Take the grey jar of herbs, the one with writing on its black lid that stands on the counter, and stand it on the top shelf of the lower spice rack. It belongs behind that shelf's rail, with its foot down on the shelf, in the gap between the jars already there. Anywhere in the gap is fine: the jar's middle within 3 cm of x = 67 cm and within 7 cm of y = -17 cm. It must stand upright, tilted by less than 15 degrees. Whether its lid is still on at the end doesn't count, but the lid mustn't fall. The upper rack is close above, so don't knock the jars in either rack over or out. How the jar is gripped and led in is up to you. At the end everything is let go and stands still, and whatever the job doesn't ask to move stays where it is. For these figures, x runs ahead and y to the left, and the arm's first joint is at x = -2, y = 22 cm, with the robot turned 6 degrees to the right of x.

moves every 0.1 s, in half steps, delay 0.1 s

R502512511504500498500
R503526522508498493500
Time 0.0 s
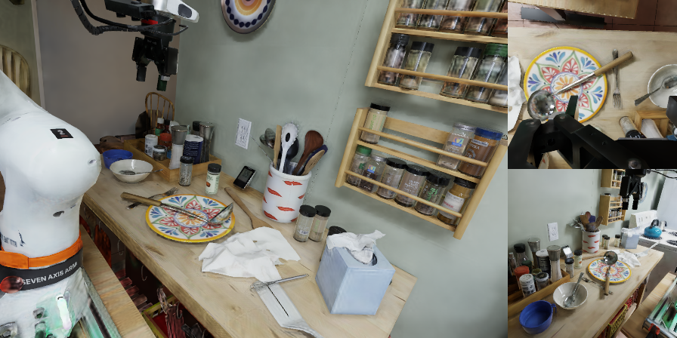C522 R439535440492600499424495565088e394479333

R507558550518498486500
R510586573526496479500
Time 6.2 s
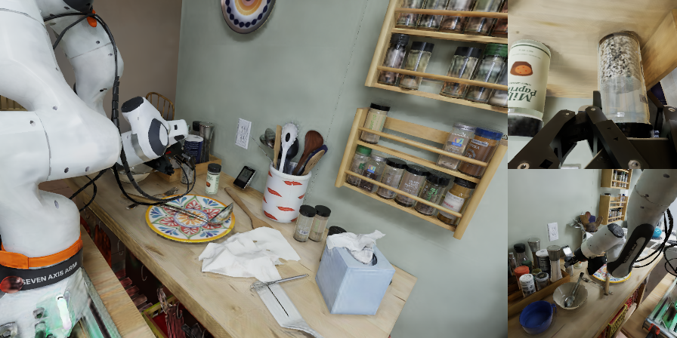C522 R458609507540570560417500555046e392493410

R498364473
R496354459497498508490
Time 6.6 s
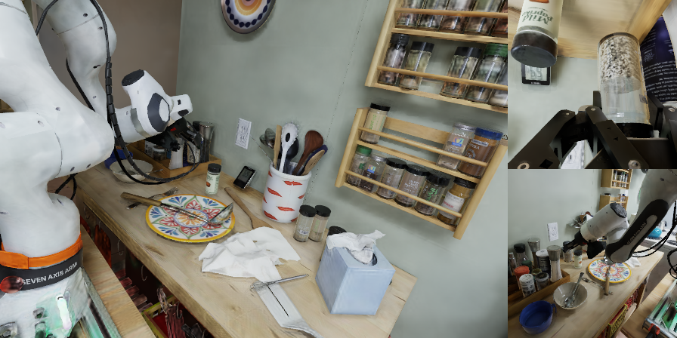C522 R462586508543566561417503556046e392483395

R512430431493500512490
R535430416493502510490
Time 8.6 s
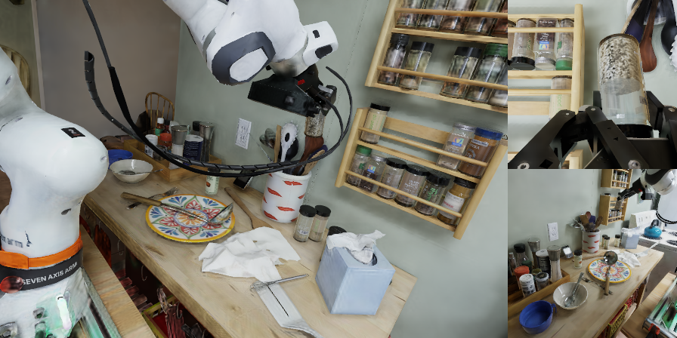C522 R547526428557556561426501568046e418476328

R634432426514490491490
R630430430514490491490
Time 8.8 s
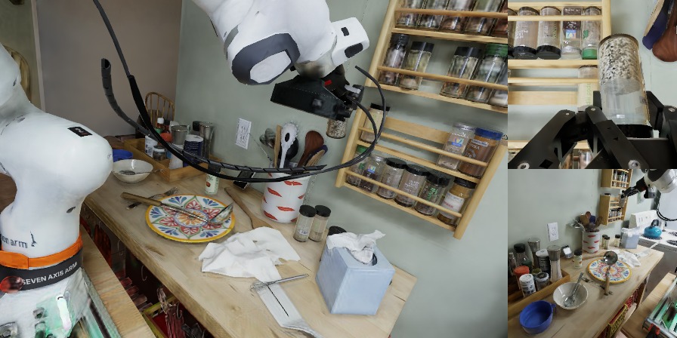C522 R559523420558553562427501568046e424478324

R627430435514490491490
R609436449514490491490
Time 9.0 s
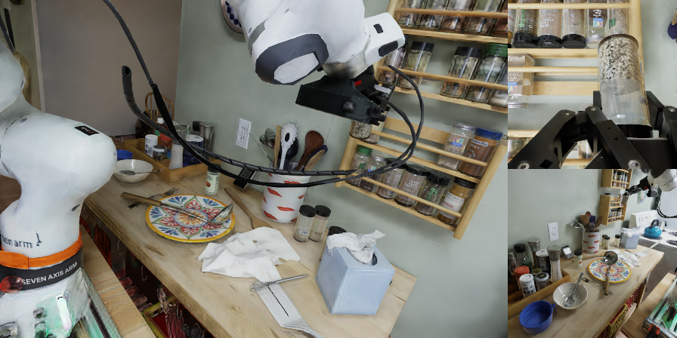C522 R569519412559550563427501568046e430480321

R592442461512490491490
R563452483510490493490
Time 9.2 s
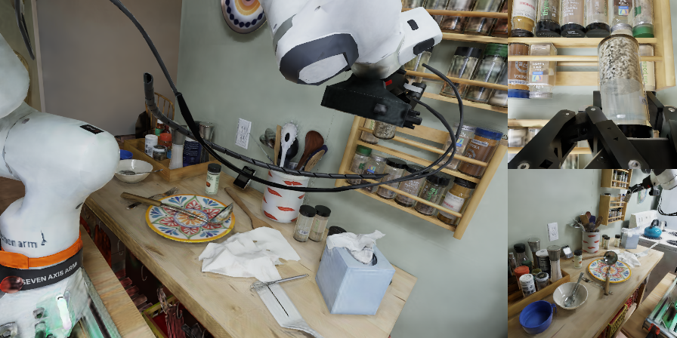C522 R579515406560547565427501568046e435482319

R544460498509490494490
R520470513507490498490
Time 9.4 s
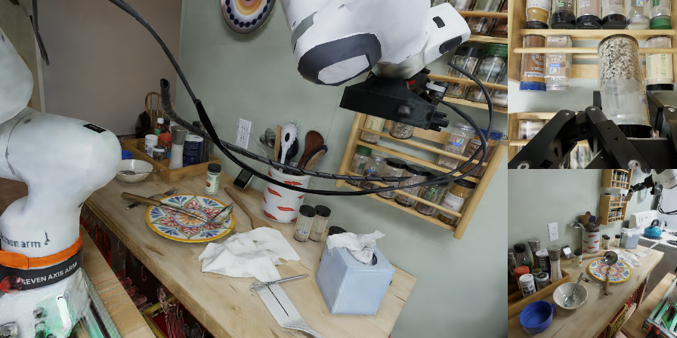C522 R584513402561545565426501568046e439483317

R506476522506490499490
R497482528504492498490
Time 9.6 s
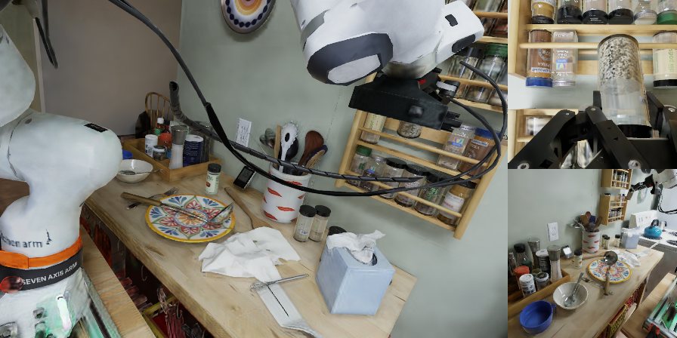C522 R587512401561544566426501567046e440484317

R492484527504492498490
R492486527504492498490e509508492
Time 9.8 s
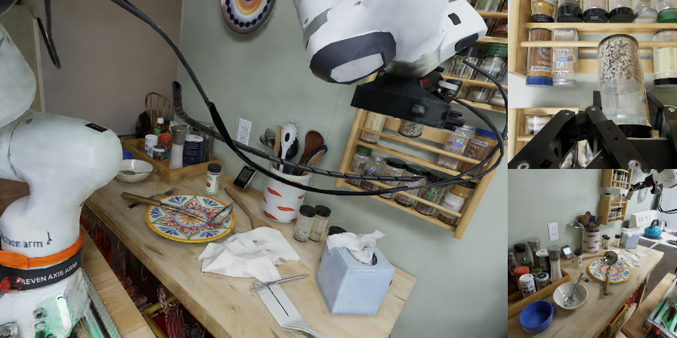C522 R587512401560544566426500567046e441484317

R494486525504492498490
R493486522504494498490
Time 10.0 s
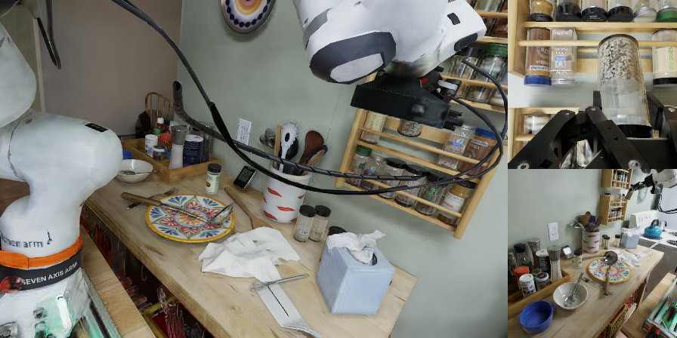C522 R587511402560544567425500567046e441484317

R495490514
R496494505
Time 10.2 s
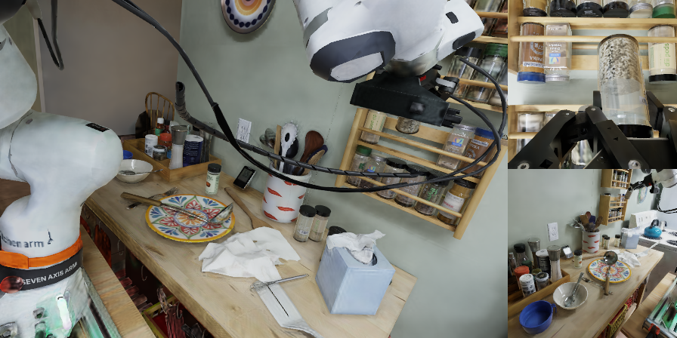C522 R586510404559543568424500565046e442485317

hold
hold
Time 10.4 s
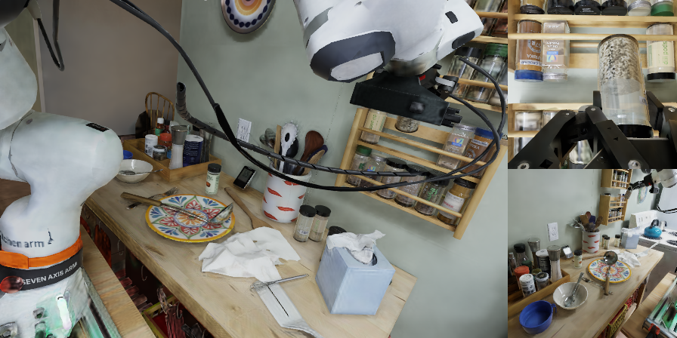C522 R586510404559542569424500565046e442485316

hold
hold
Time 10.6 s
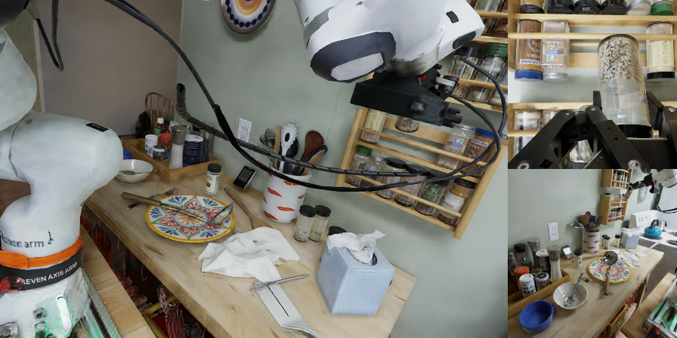C522 R586510404559542569424500565046e442485316

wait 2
R506502509501500498490
R512504517504500495490
R529506534509500492490
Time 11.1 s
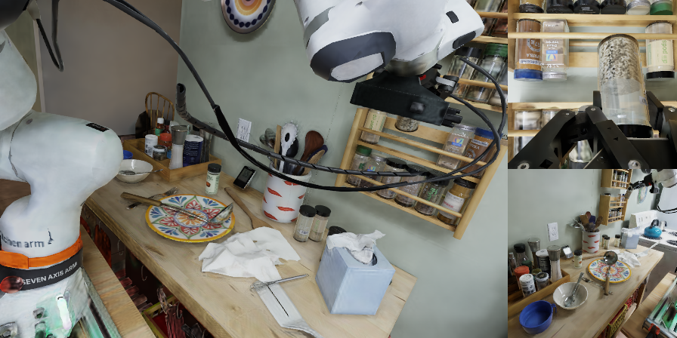C522 R586510404558542569424500564046e443485316

R546508545515502486490
R559510557520502483490
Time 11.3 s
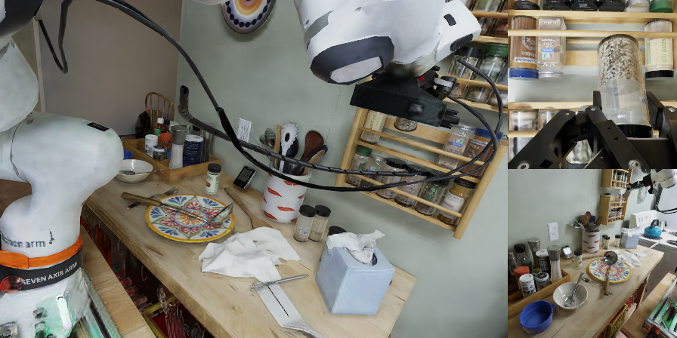C522 R587510407559540570423500564046e445486316

R566512565524502481490
R564518561522500484490
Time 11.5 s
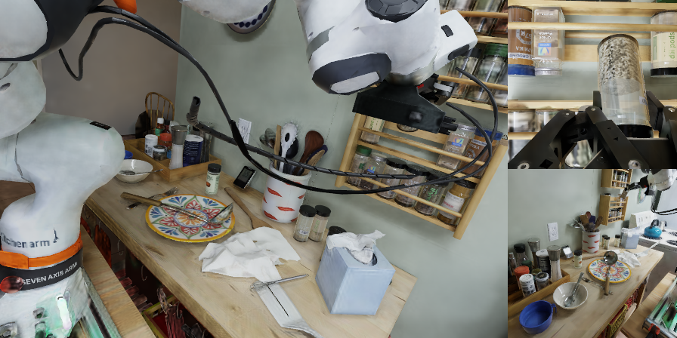C522 R591511411561535572424500565046e451489316

R561522556518500486490
R553526543513500490490
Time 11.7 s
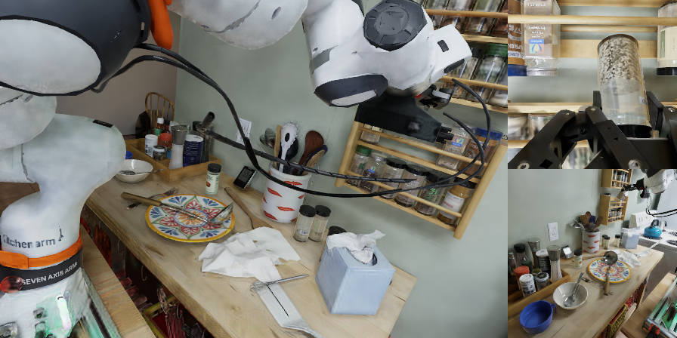C522 R595513417561529573423500564046e458493316

R548526533509502492490
R542526527505502494490
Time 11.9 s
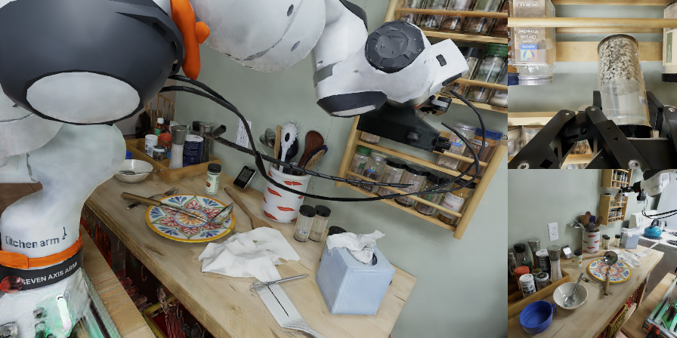C522 R598516421561526575423499564046e464497316

R539526525501504496490
R534522521493504502490
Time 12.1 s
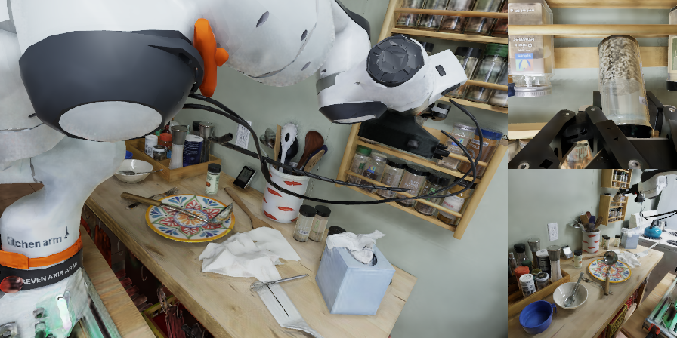C522 R601518423561525575423498563046e468499317

R530520517486504505490
R525510514479504512490
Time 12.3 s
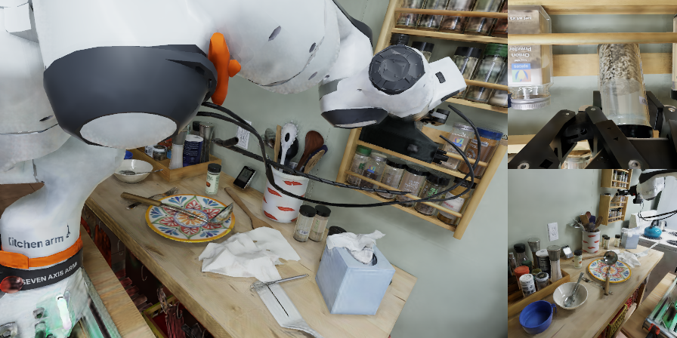C522 R603521425560526575422498563046e470500318

R520504507472504517490
R519496502467508520490
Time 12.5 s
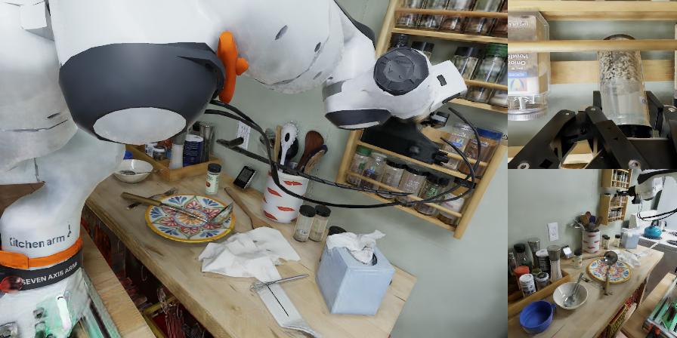C522 R604523427559529576421498562046e471499321

R517488498464510521490
R515486496464510521490
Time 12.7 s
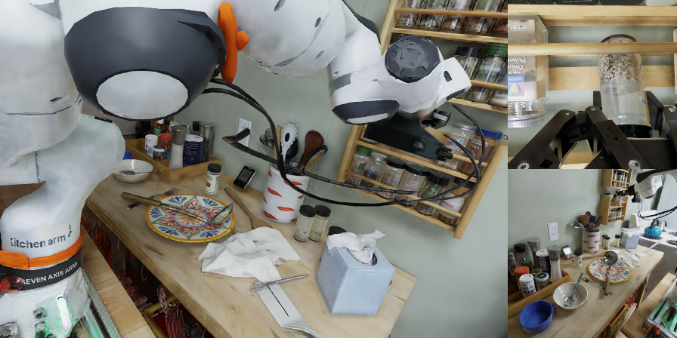C522 R605524428556536575421497561046e470495326

R514486495464510521490
R515488494467512520490
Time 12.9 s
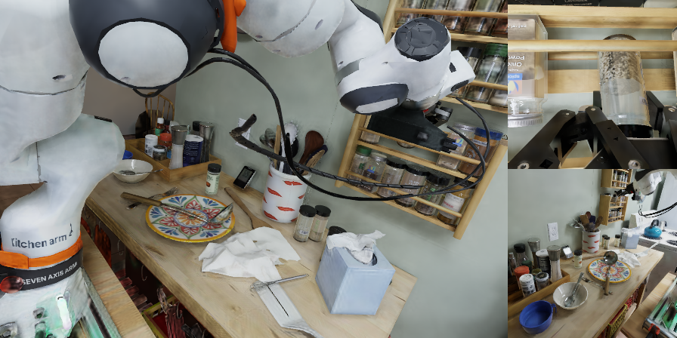C522 R605524429553545572421497561046e468490332

R516490492468512519490
R514494491471512516490
